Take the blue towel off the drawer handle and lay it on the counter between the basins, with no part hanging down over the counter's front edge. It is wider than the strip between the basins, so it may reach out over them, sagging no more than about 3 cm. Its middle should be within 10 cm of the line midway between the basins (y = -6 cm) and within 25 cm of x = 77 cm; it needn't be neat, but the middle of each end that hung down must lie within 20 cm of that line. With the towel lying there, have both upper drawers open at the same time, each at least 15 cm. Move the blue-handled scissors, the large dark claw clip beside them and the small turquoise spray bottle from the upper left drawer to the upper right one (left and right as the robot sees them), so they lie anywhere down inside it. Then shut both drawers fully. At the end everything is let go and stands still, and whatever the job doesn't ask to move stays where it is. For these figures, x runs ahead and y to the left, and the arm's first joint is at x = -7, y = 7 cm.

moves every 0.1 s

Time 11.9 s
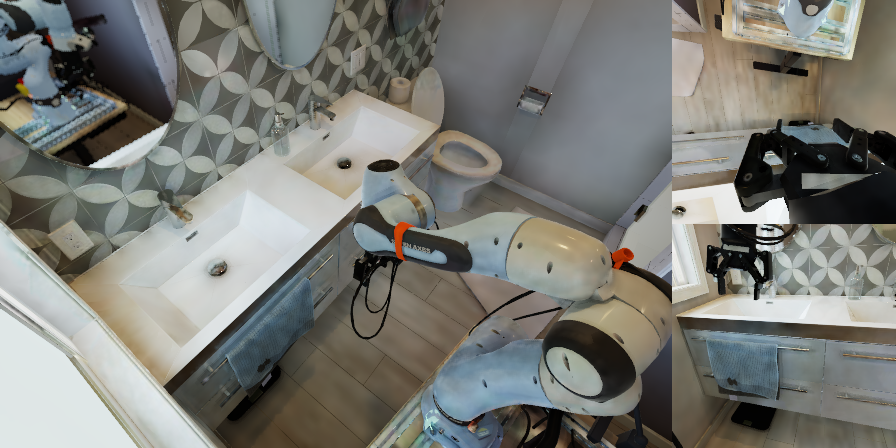C550 R524724390501599484436488424084e595628309

R496515510494511500500
R492529520488522501500
R488543530483532501491
R486550538480537501491
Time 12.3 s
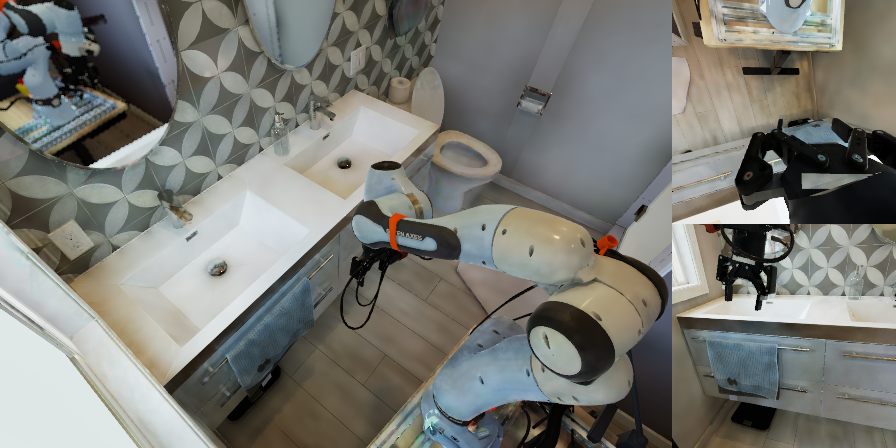C550 R523731393495597474423480439078e589626316

R484552543479538500489
R483552545478539500500
R482551546478539499491
R482550546478538499500
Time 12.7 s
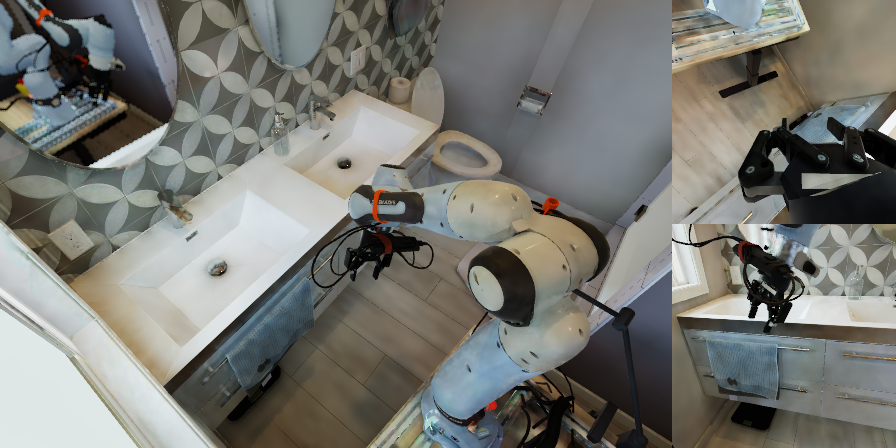C550 R519745401483590460409470473069e576624333

R482550546479538499491
R483551546479538499495
R483551546479538500492
R484551546479538500500
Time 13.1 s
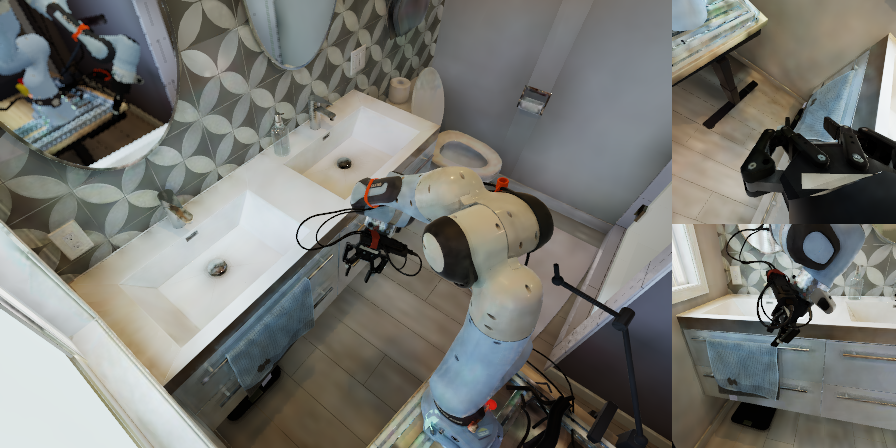C550 R513761412463580452407469520057e562631355

R484550545478538500493
R483549543478538500500
R480547540477538501492
R478546537477538502495
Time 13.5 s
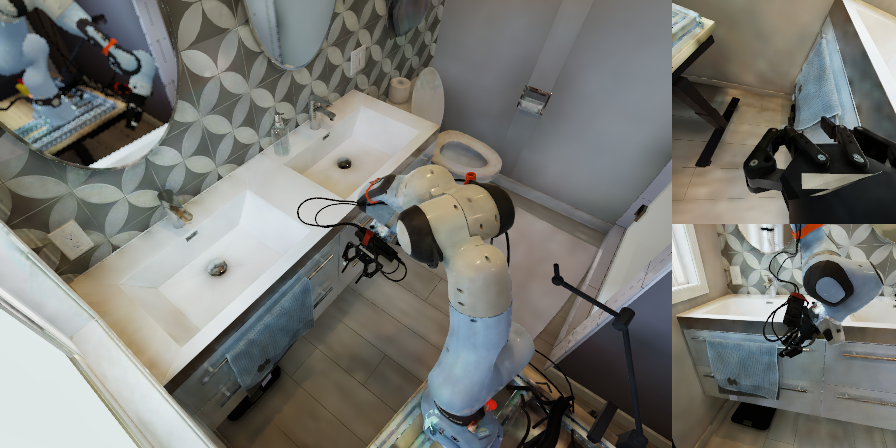C550 R509776423444571456423477560048e555641370

R474544532479534502495
R470543528480531502500
R464540521483527502500
R459539516485524502500
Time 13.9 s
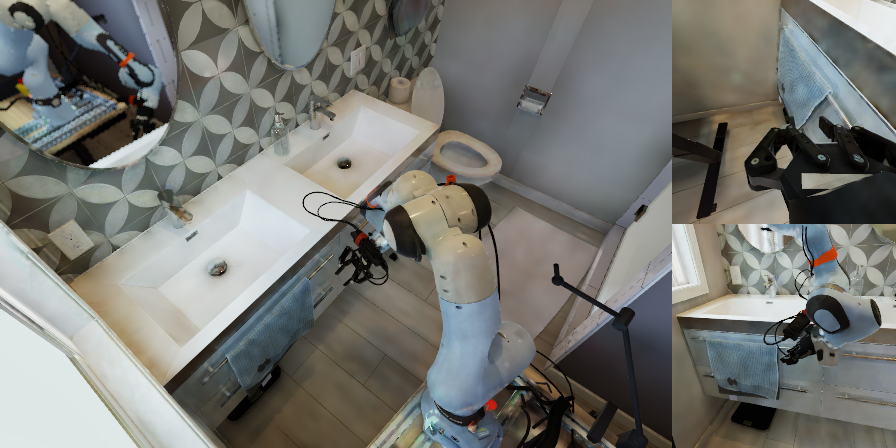C550 R501789428431562463446489583045e550652380

R456539511486523501500
R454539508487522501500
R467528508490516500500
R481517508494510500500
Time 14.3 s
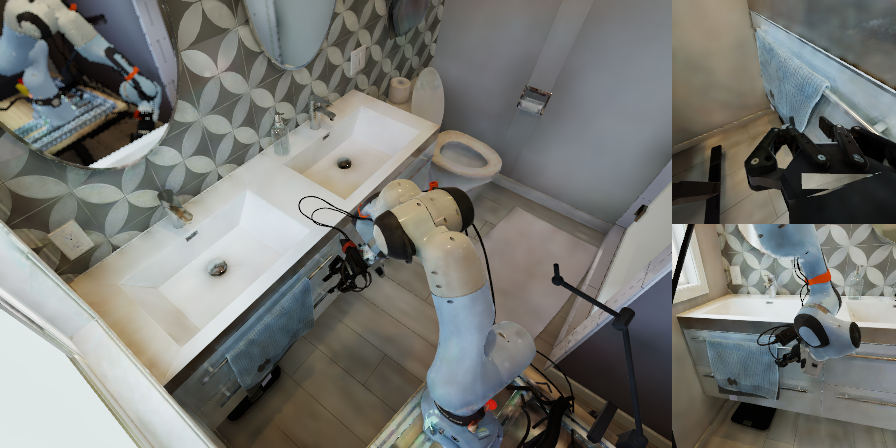C550 R489799428424558469461498592045e546659385

R492507511497506500500
R497501512498505500500
R498499511499504499500
R499499509499504499500
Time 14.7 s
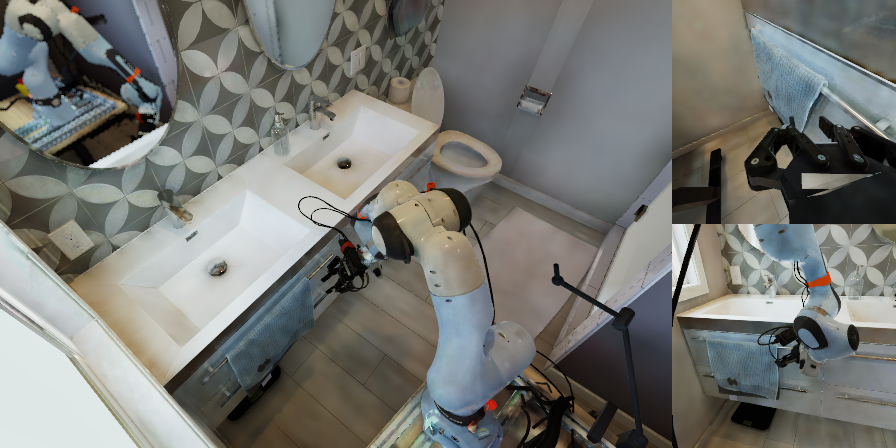C550 R488800429424557471464499593045e545660385

R499500507
R499500504
hold
hold
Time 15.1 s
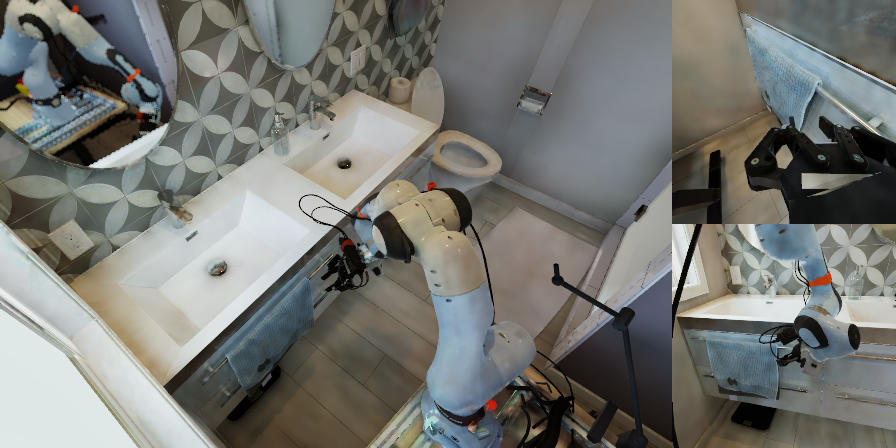C550 R488800431423558472466500594045e546660386

hold
hold
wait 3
R498512502
R497523505
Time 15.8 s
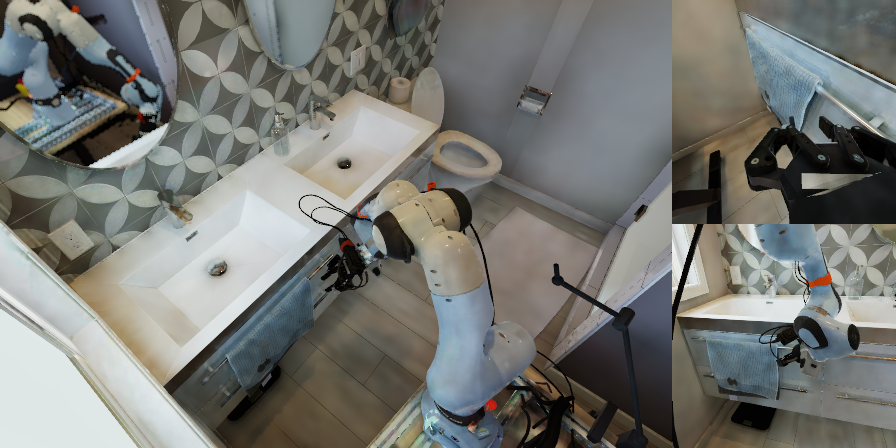C550 R488801431423558472467501594045e545661386

R492529505
R487531505
R480523502
R475515500
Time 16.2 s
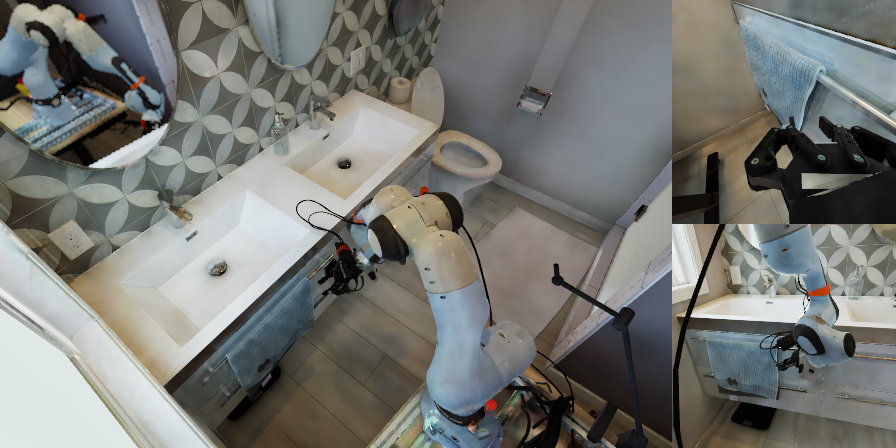C550 R484809431423557472467502595045e543667389

R476507495
R479503491
R482501487
R481499484
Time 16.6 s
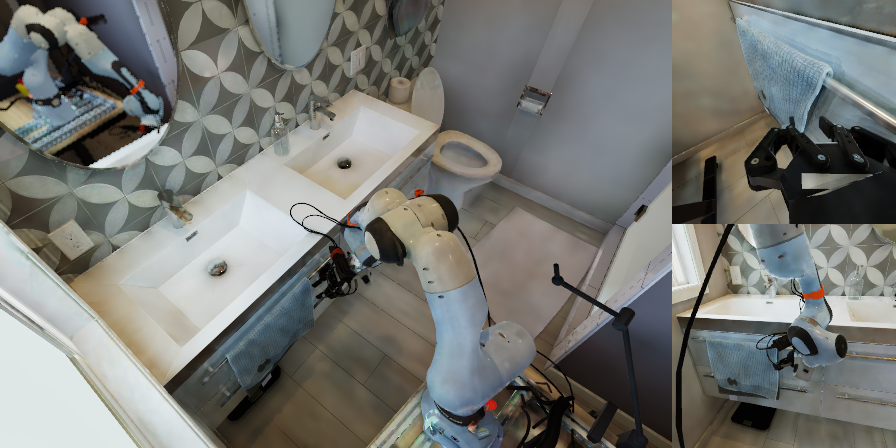C550 R479811429423557472468502595045e541669389

R481497482502498500500
R482496480503497500500
R483495479503497500500
R484494478503498500500
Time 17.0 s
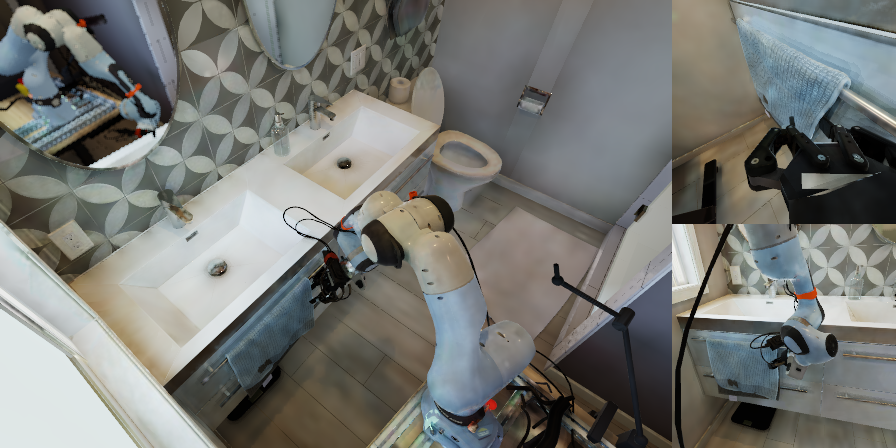C550 R474812425423557472467503595045e539669388

R490494483503498500500
R496493487503498500500
R502493492503498500500
R504493494503499500500
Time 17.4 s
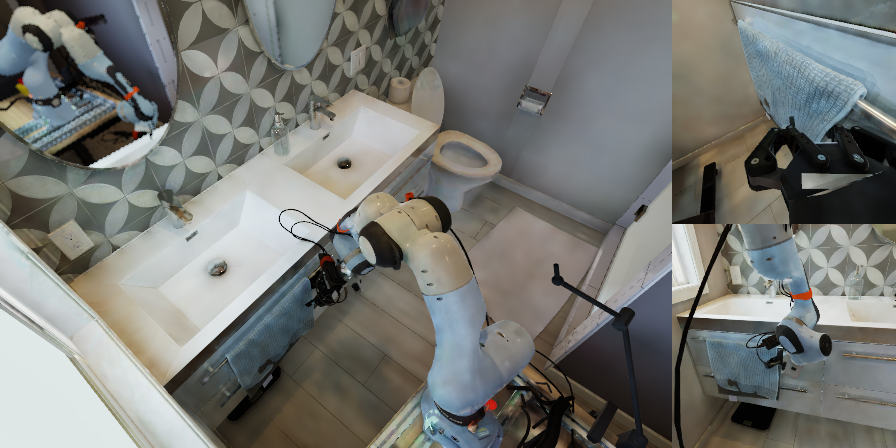C550 R470812422423556472467502594045e538669387

R505493494
R505493494
R504493495
R503493496
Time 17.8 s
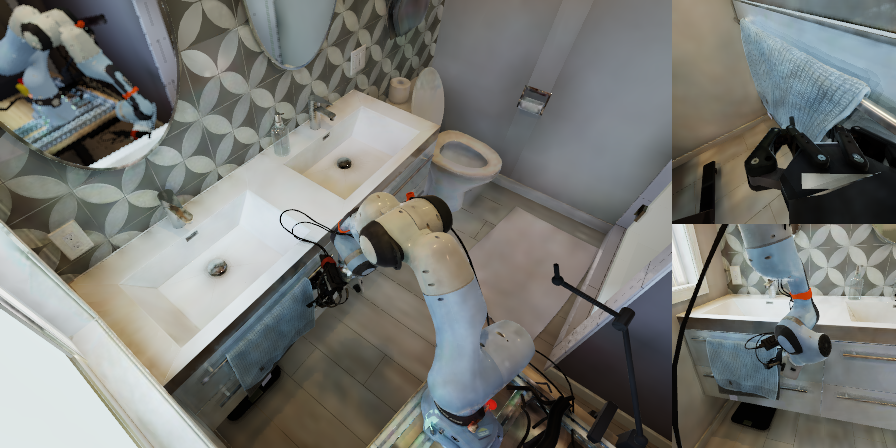C550 R471811421423557472467501594045e538668387

R501494499
R499495500
R497496502
R496498502
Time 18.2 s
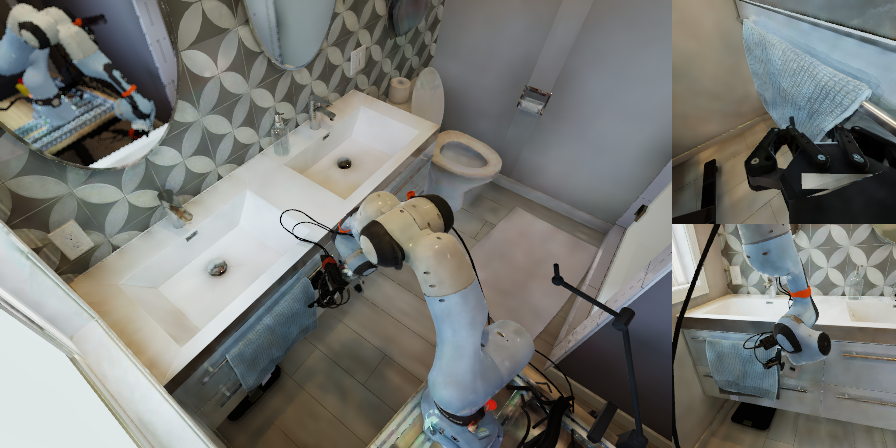C550 R472810420423558472466500594045e538666385

R496499503
R496499503
R496499503
R496499503
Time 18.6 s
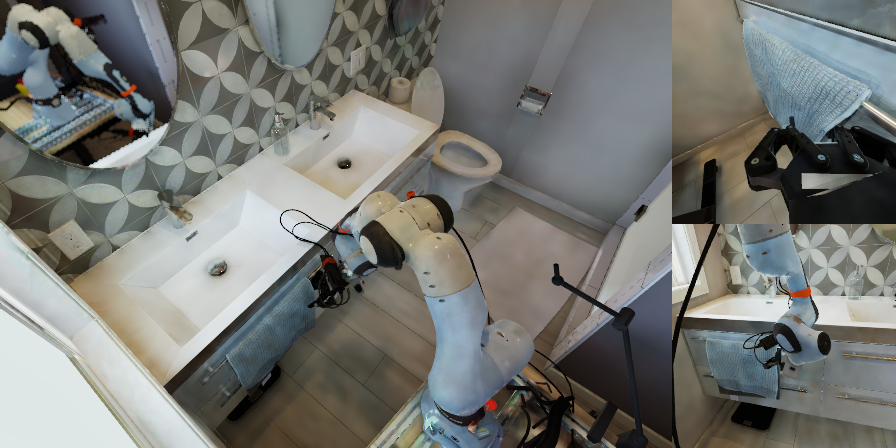C550 R473810420423558472466500594045e538666385

R496499503
R496499503
R496499503
R496499503
R496499503
R496499503500500501460
R496499503500500501460
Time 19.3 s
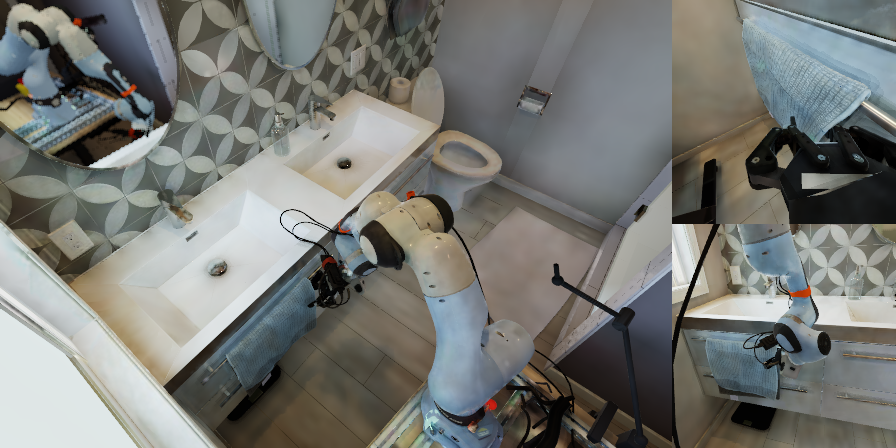C550 R473810420423558473466500594037e538666385

R496499503500500501460
R495500502499499501469
R494500501499500501473
R494500501498500500474
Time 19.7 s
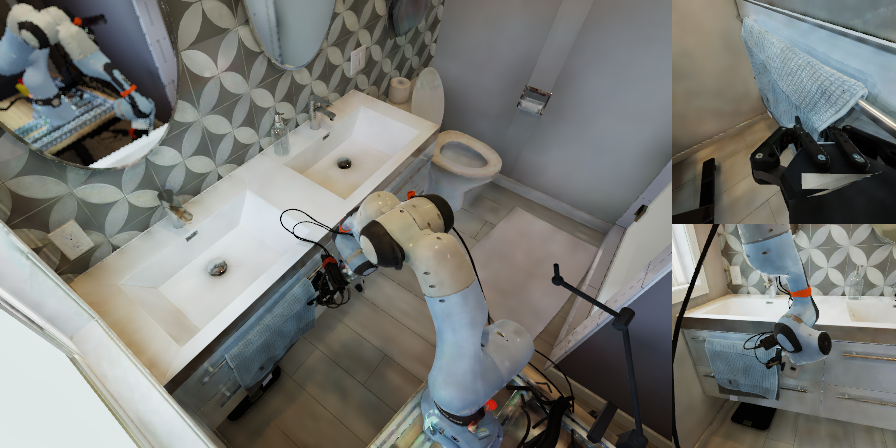C550 R473810420423558473466499594026e538666385

R494500501498500500474
R494500501
R494500501
R494500501
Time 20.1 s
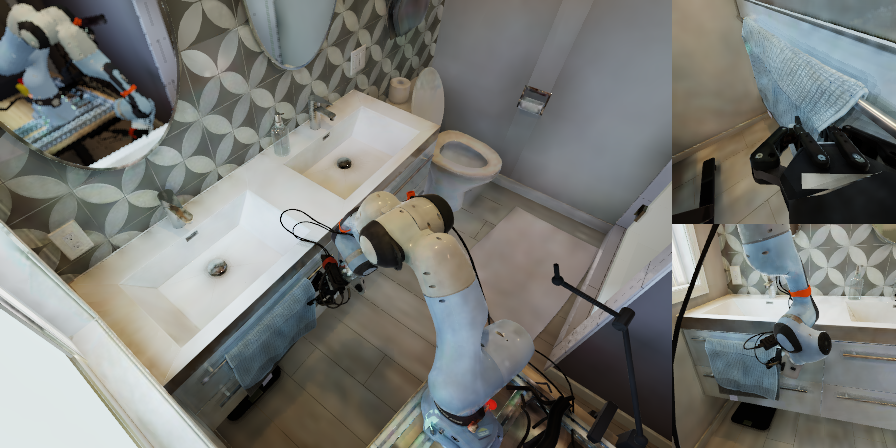C550 R473810420423558473466499594026e538666385

R494500501
R502493497498498501490
R510486492498496501490
R516476488498494501490
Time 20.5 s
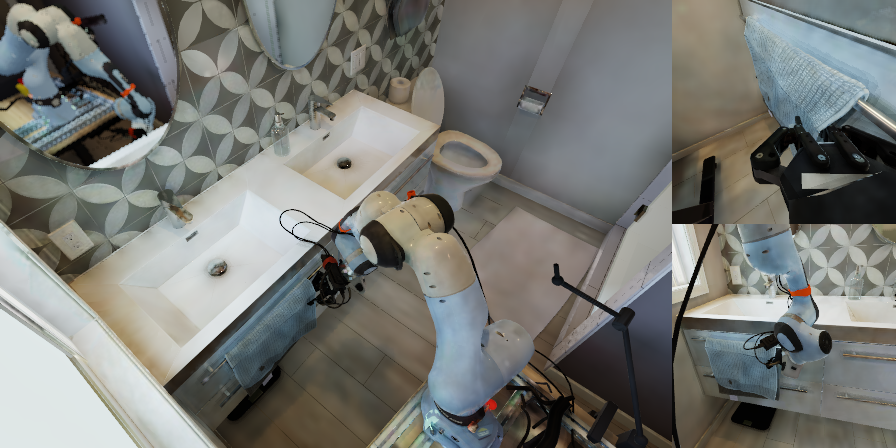C550 R474809420424558471463498593024e539665385

R520468486497494501476
R519457486497493500477
R517449486496493500479
R514441487495492499480
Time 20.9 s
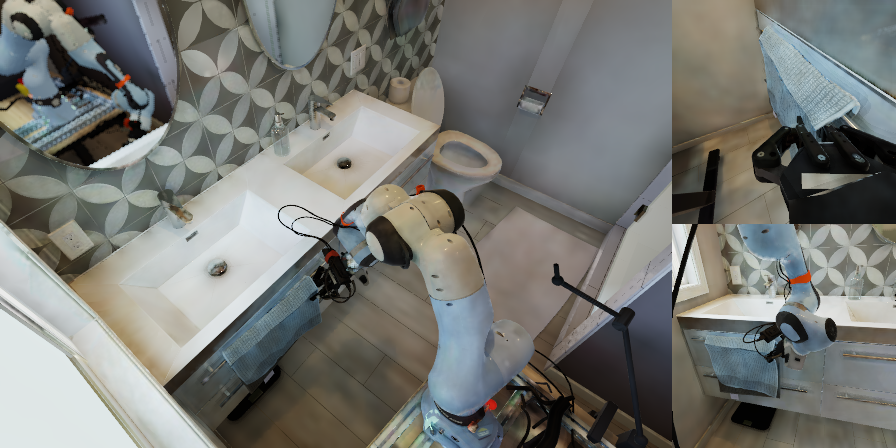C550 R476798418426558465455495589019e542657381

R511436487495492499481
R509433488494493498482
R507432489494493498483
R505430491494495499484
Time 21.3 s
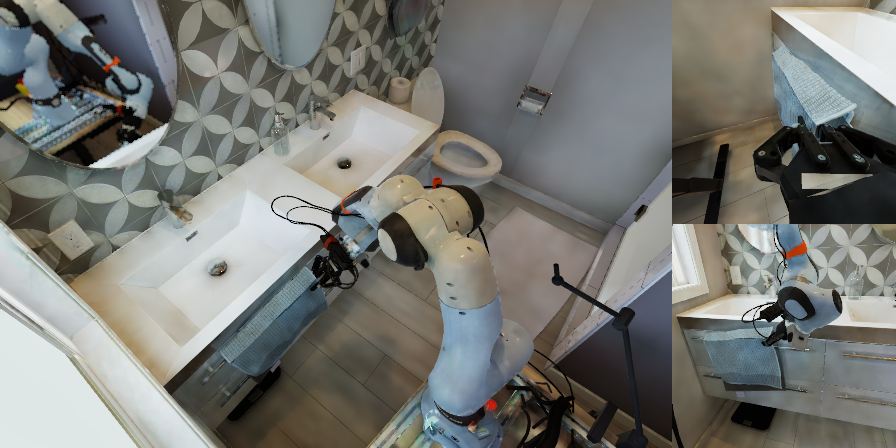C550 R477779417431558458445496584015e547647373

R504429493494497499485
R505427495494499499486
R506426496495500499490
R508426498495501498490
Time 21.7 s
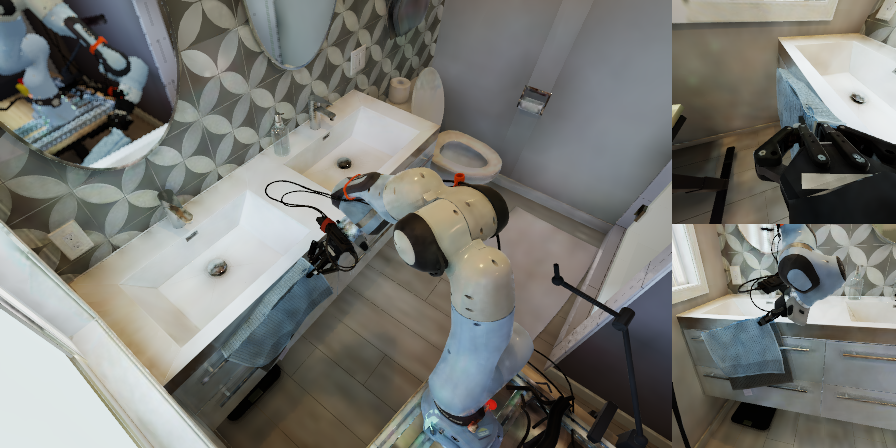C550 R475760415432557454442496581013e552639365

R508426499495501498490
R509426499495501498490
R508426500496501499490
R507426500496501499490
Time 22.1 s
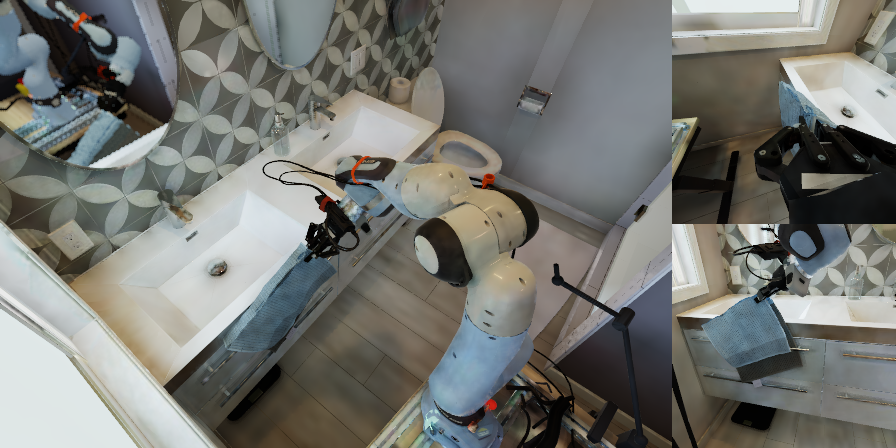C550 R475734414432555452441497581012e560631354

R506426502496501498490
R506425505497500498490
R506426507497500498490
R508428506497499497490
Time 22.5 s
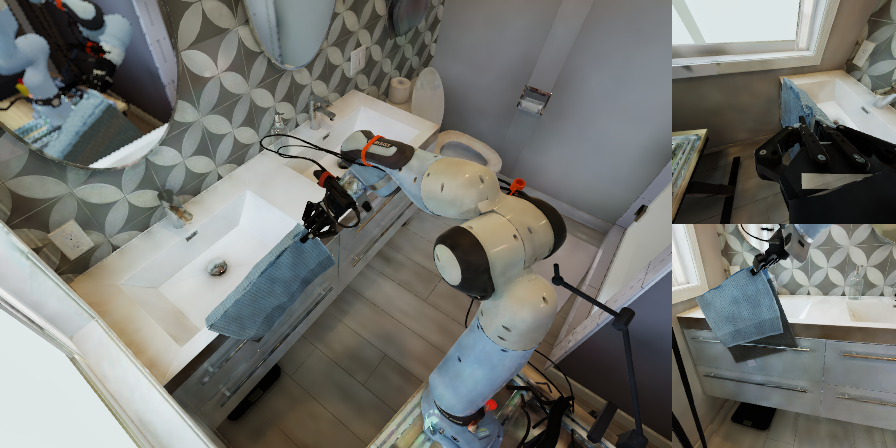C550 R474709414430552451441496581010e566627346

R509431505496499496490
R511434505495501498490
R513435505494503500490
R516436506493507502490
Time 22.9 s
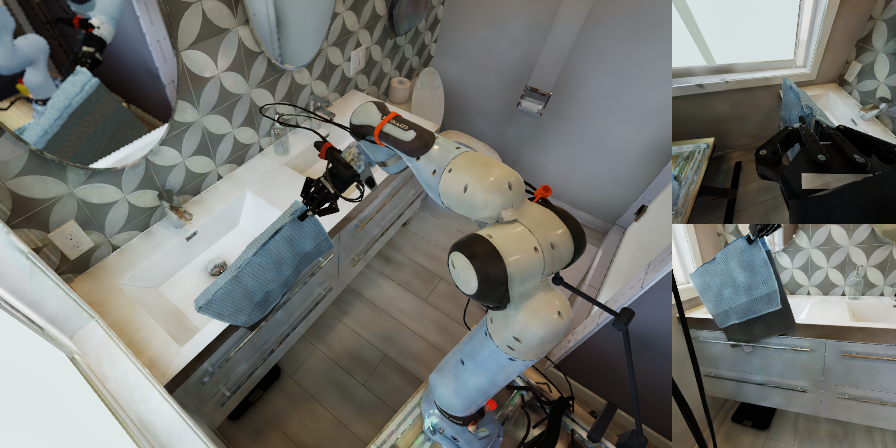C550 R475687414428550451442495581010e571625340

R518435507491510505490
R519433507490511507490
R520432507489512508490
R519432507489512508490
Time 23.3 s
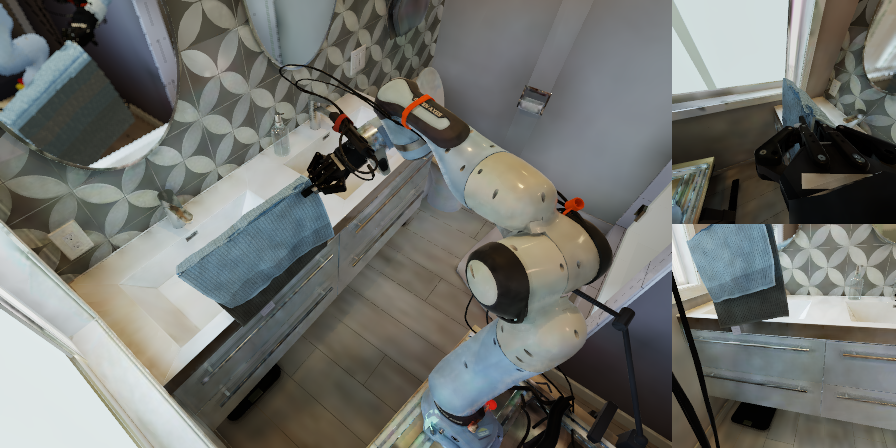C550 R478664415419539456451495587010e577624333

R518432507489513508490
R514455506491509505490
R510478506493505502490
R506498506495502499490
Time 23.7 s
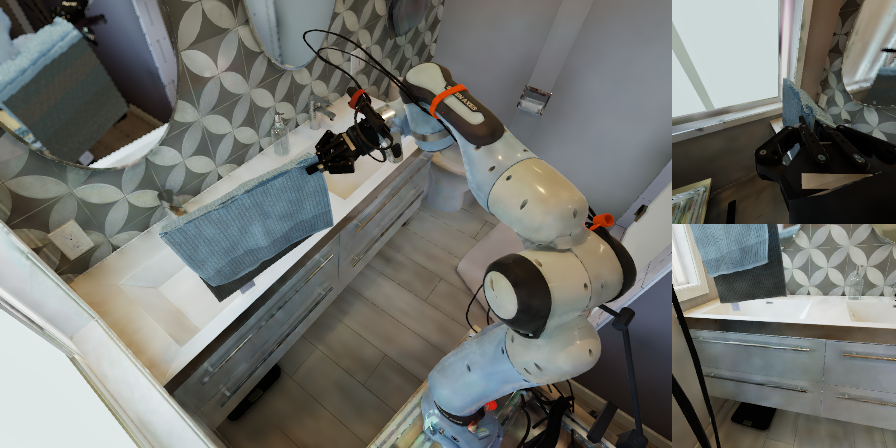C550 R482648415413531462458495591010e581624327

R503508508495501498490
R502510508495501497490
R502510508495501497490
R502509508496501498490
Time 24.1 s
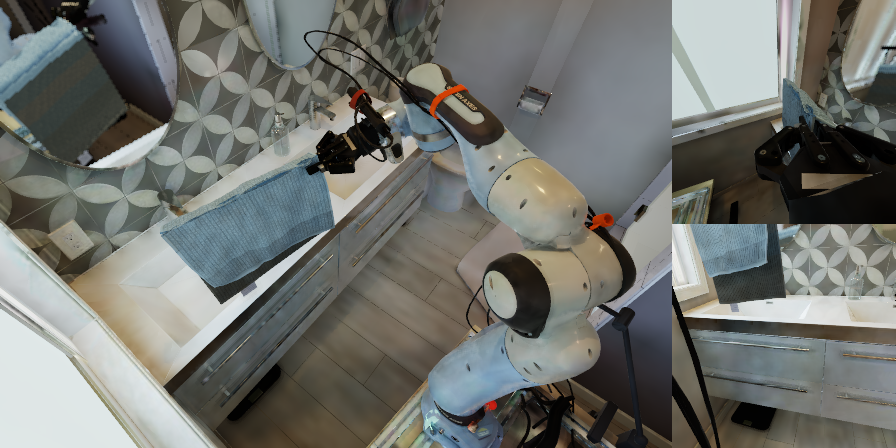C550 R482649415413531462459498591010e581624328

R501506507497500498490
R500503504
R499499502
R498496501
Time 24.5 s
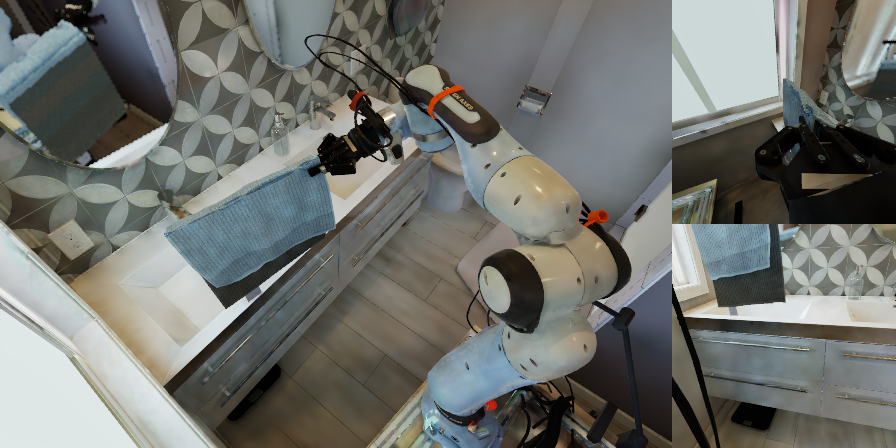C550 R483651416413531461459501591010e580624329

R498496501
R499497500
hold
hold
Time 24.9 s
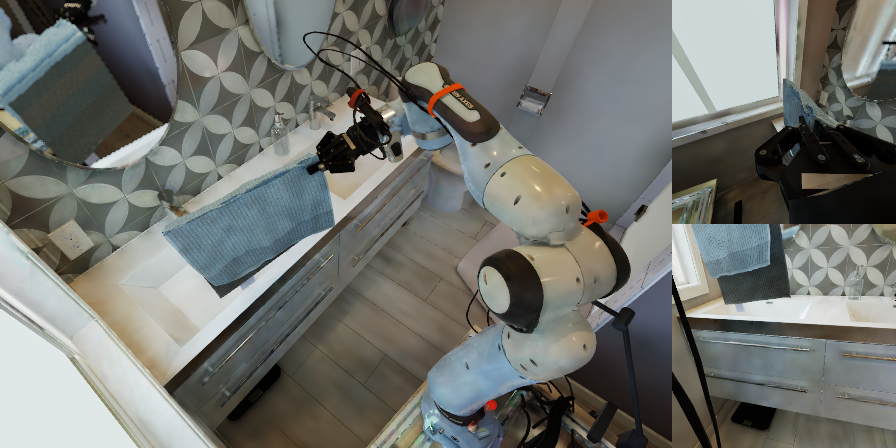C550 R482650416413531461459500591010e580624329

R501502500
hold
hold
hold
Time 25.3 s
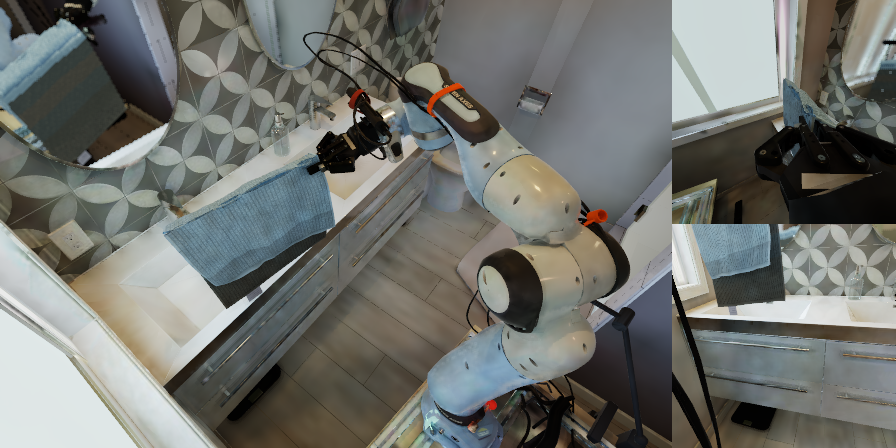C550 R482650417413531461459501591011e580624329

hold
hold
hold
hold
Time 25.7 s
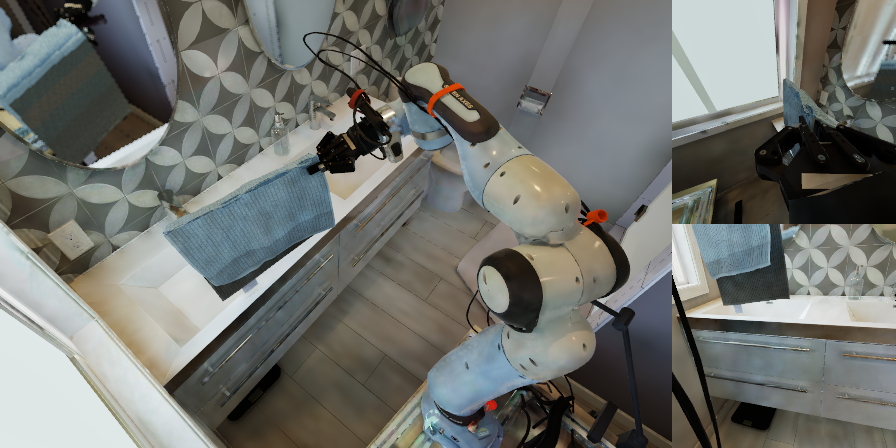C550 R482650417413531461459501591011e580624329

hold
hold
hold
hold
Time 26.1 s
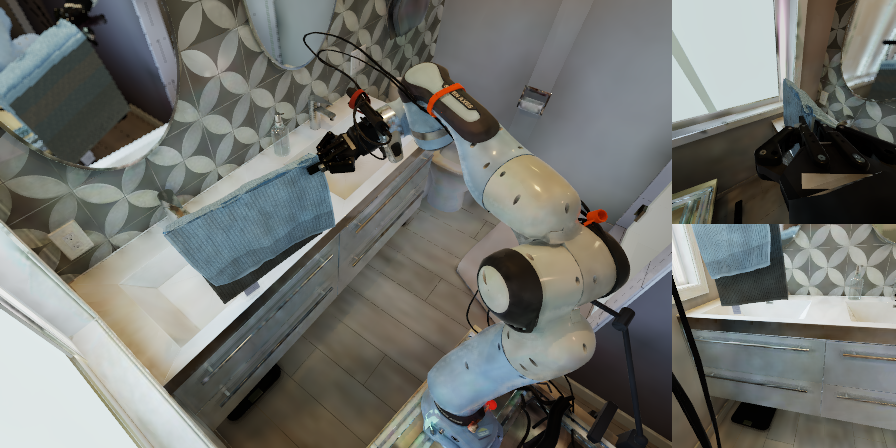C550 R482650417413531461459501591011e580624329

hold
hold
hold
hold
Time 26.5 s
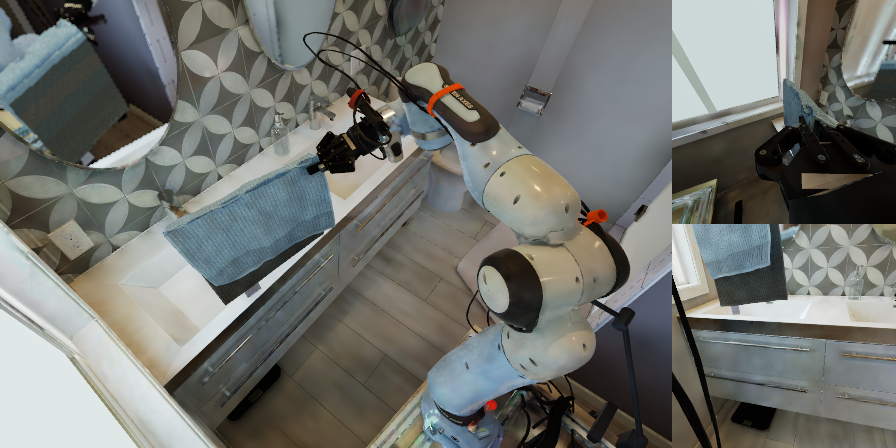C550 R482650417413531461459501591011e580624329

hold
hold
hold
hold
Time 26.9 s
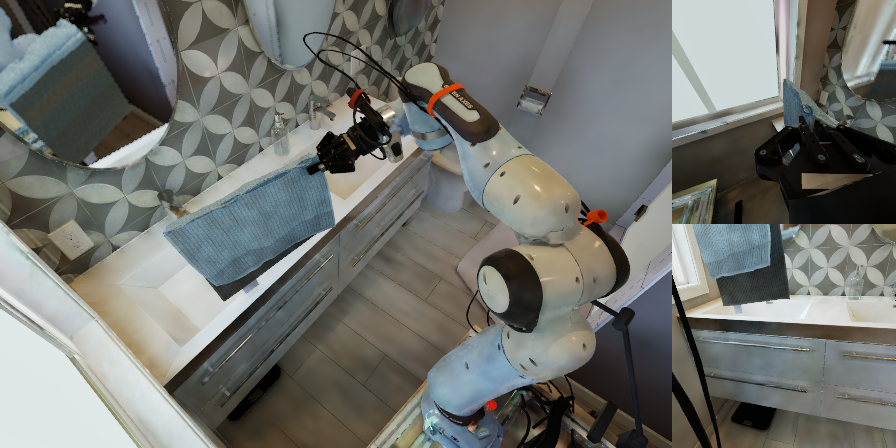C550 R482650417413531461459501591011e580624329

hold
hold
hold
hold
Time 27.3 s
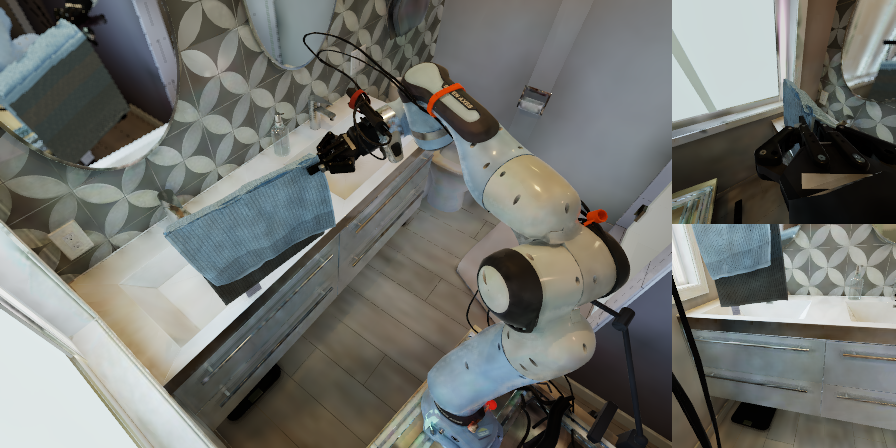C550 R482650417413531461459500591011e580624329

hold
hold
hold
hold
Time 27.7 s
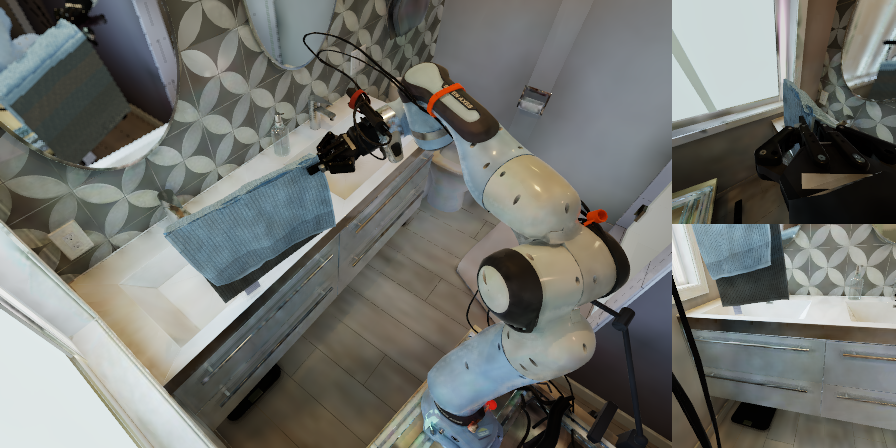C550 R482650417413531461459500591010e580624329

hold
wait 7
R503498513500508502490
R506496525500516504490
R508494536499523506490
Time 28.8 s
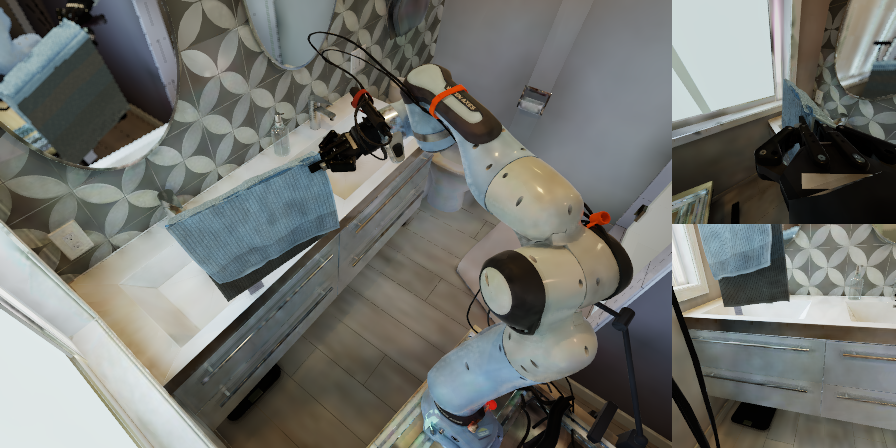C550 R483650421410531468466499594010e581624328

R509491539498526508490
R508490539498528509490
R507491539497528509490
R503493538497528508490
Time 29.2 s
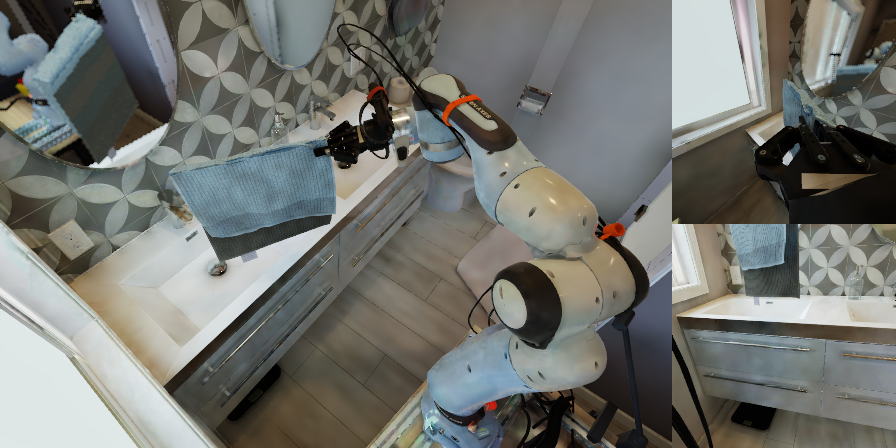C550 R486648433403523492491497600010e583624322

R499495537497528508490
R493497537497528506490
R489499537497528504490
R483501536498528502490
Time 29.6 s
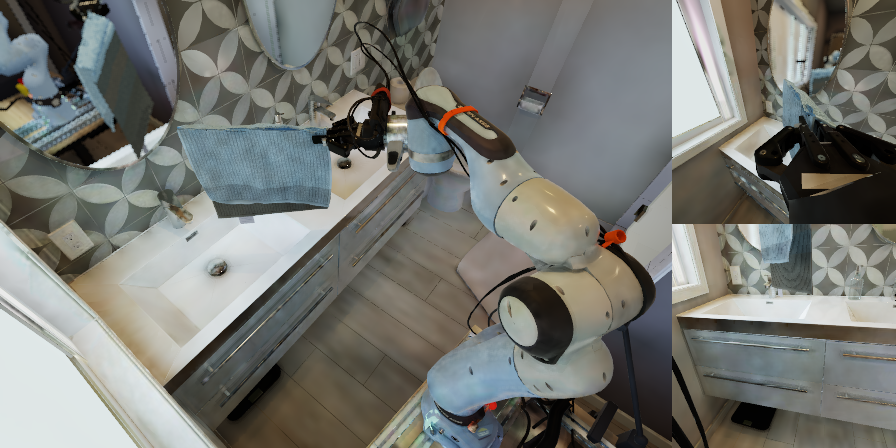C550 R485647444403517519519498598010e584624319

R478503536498528502490
R473504536498528501490
R470506537499528501490
R470511540499527500490
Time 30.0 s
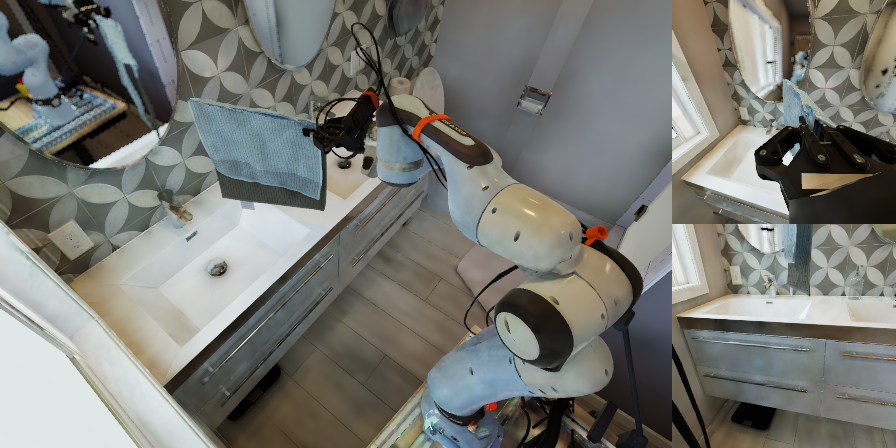C550 R478648453412517545546500589010e580624319

R471513543499526500490
R482525543499518500490
R492535542500511500490
R506543544500506500490
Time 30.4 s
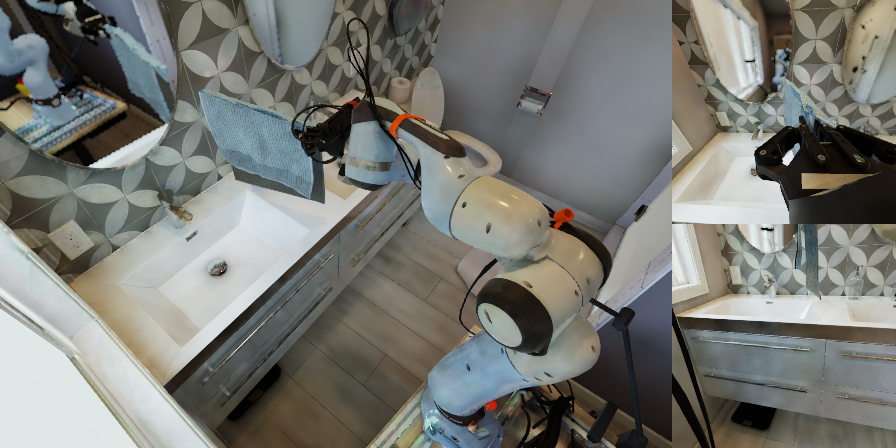C550 R474656460421517558559500581010e574624325

R517545546500504500490
R522543547
R525542547
R526542545
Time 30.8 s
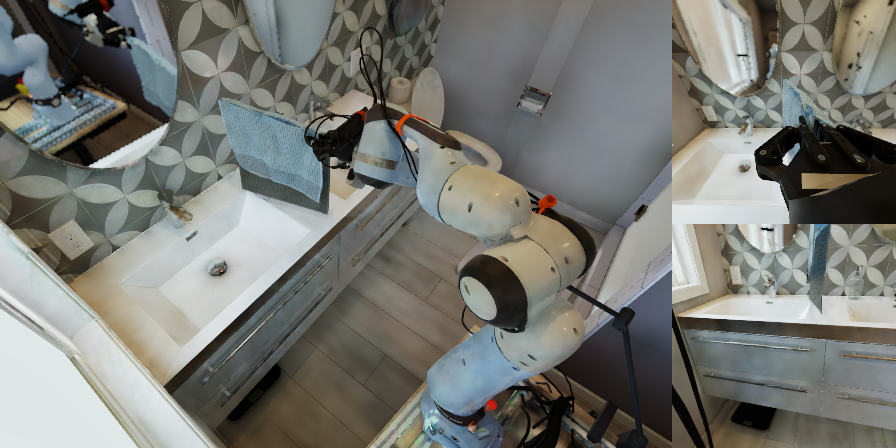C550 R480668471422518560561500579010e571624332

R525544543
R525544542
R524546542
R524547543
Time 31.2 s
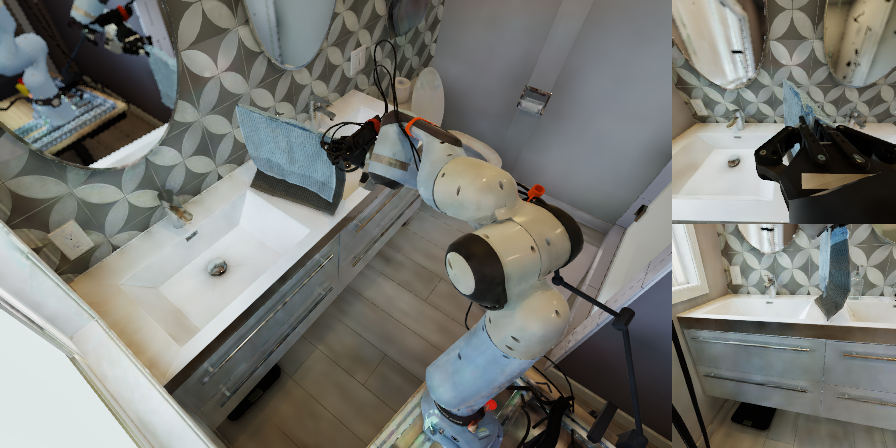C550 R489681482422517560561500579010e569626341

R524546545
R524545547
R524545549
R518546542
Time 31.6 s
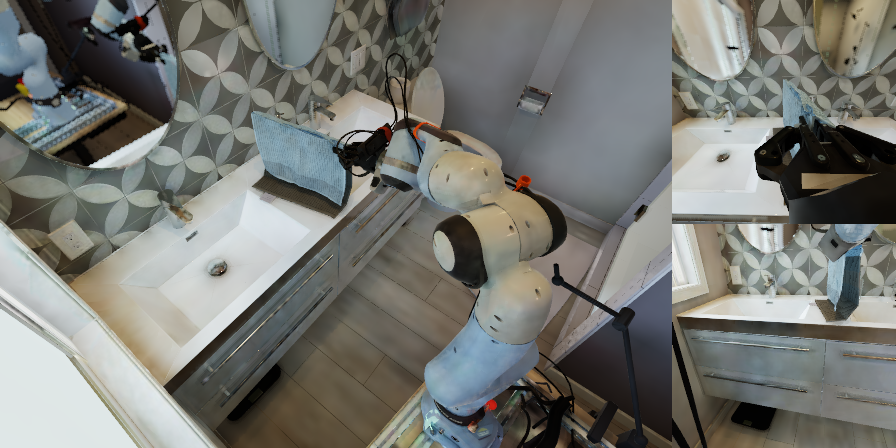C550 R499696493422517560561500579010e567629352

R512548536
R497551517
R485552502
R476555489
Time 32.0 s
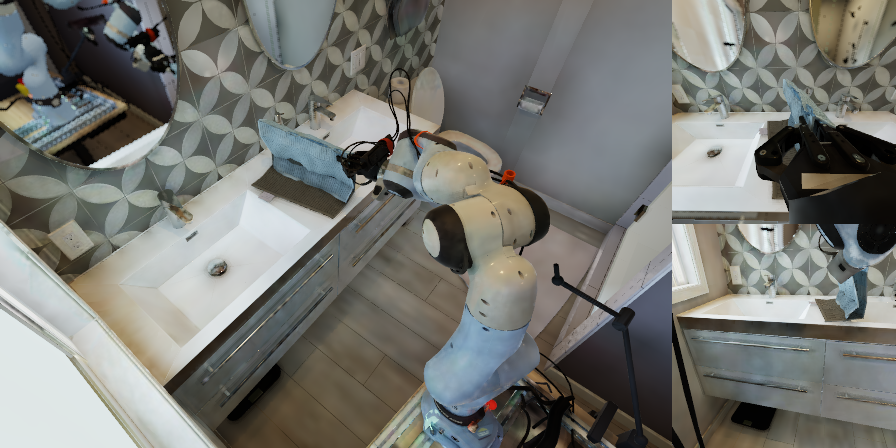C550 R501707497422516560561500579010e565633360

R471557479
R469558473
R469558471
R470558470
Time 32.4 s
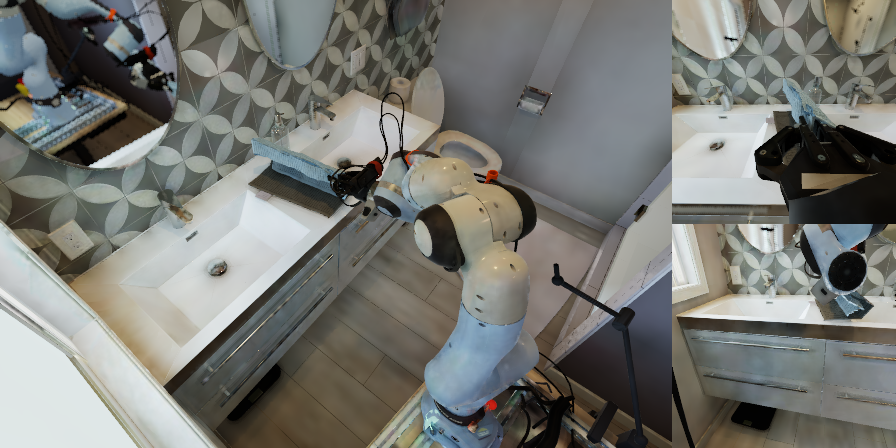C550 R493725489422516560561500579010e561635364

R471557470
R472557471
R472557471
R475553476
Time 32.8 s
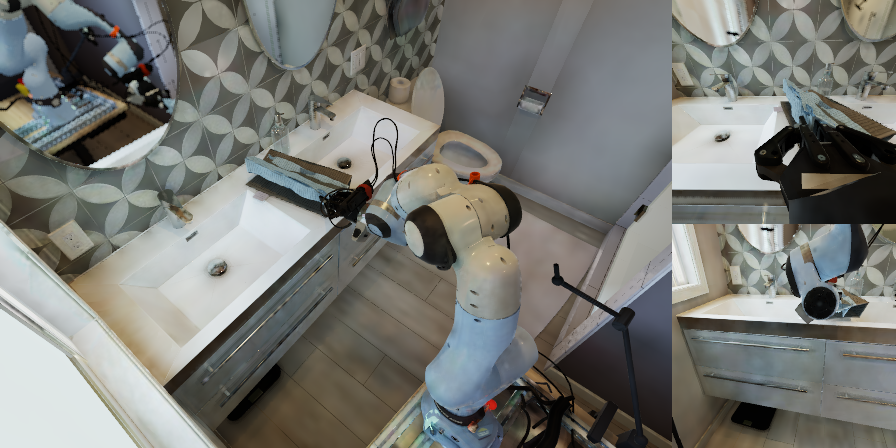C550 R486739480422516560561500579010e557638367

R479549479
R483543484
R485540488
R489529492
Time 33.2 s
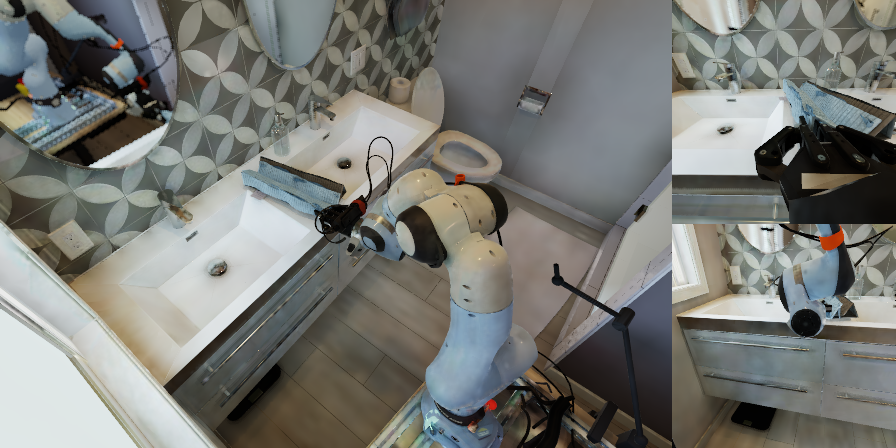C550 R482750475422516560561500579010e554642371

R492521496
R494513498
R494509499
R494508499
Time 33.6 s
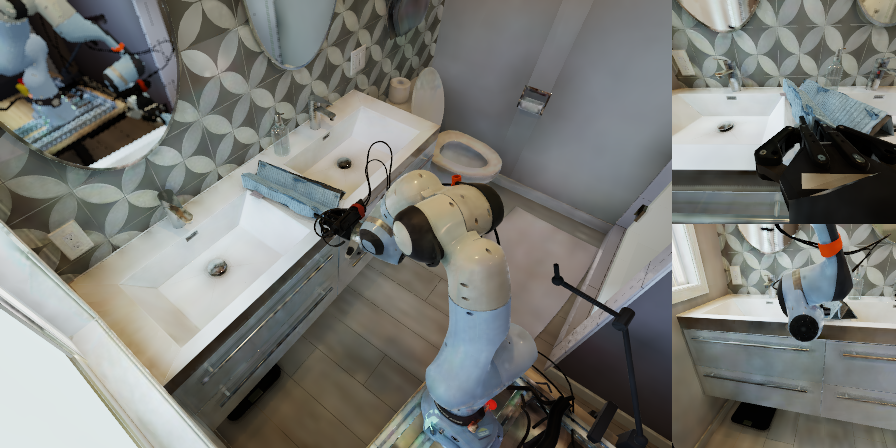C550 R481752474422516560561500579010e553643372

R495508499
R495508499
R496507500
R497506501
